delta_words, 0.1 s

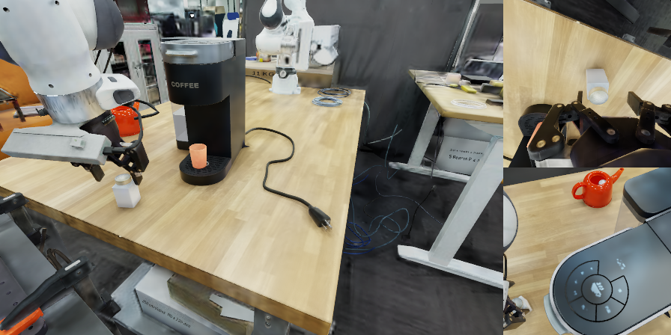R -270 281 434, -1 96 28, -100 -4 7, 78. Camera 337, 1 50 87, 100 -2 0

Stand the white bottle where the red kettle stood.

R right 13 down 21 near 10 tipnear 1 tipright 2 close 4
